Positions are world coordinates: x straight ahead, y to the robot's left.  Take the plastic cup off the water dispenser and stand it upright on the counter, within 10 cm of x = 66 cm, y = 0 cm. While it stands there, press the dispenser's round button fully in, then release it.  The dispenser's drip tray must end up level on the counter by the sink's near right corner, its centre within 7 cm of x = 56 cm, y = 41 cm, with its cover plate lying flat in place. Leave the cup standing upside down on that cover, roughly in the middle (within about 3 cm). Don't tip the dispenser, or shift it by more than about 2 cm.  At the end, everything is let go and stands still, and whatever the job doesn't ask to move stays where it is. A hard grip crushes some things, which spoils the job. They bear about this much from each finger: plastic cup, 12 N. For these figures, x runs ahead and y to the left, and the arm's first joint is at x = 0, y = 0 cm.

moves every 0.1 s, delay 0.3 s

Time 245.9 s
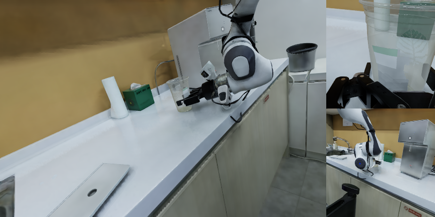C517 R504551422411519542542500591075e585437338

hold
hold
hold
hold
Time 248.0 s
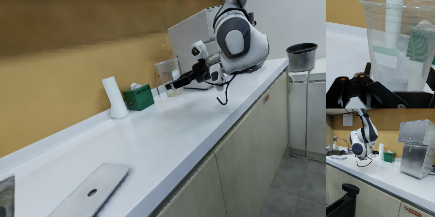C517 R498529414410518539539499592075e591426324

R502499498499503499500
R501498497
R500497497
R500497498
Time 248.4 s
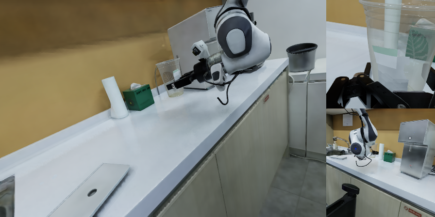C517 R499530414411519541541500591075e591426323

hold
hold
hold
R500502501
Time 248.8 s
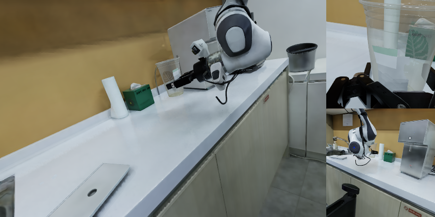C517 R499529413411520541542500591075e591425322

R500502502
R500502502
R500501502
R499501501
R499501501
R499501501
R499501501
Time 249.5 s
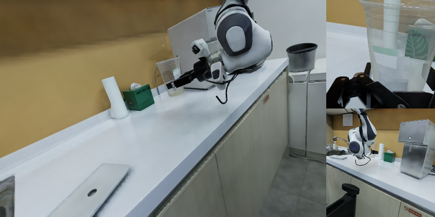C517 R499529413411520541542500591075e592425321

R499501501
R499501501
R499501501
R499501501
R496500497503498500500
R494499493506496499500
R487494482515491496500
R481490472523486494500
R476486461531481493500
R475483454536478492500
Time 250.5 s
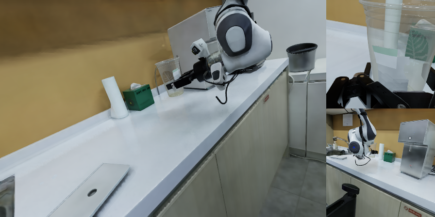C517 R498529412411520541540494591075e591425321

R475481450539477493500
R476480447540477494500
R477479446541478496500
R478480445541478497500
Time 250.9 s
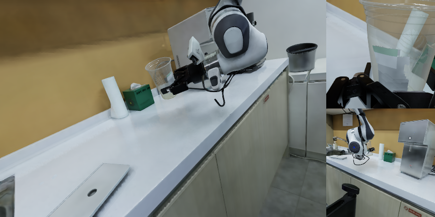C517 R489527402406517529520460589075e590425320

R478481445542478499500
R478482445542478500500
R478484445542478502500
R478486445542478503500
